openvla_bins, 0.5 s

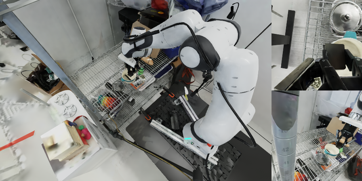R -39 -136 981, -18 66 73, -79 -54 29, 35. Camera 961, 0 -46 -89

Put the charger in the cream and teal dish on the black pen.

119 124 178 136 136 138 0
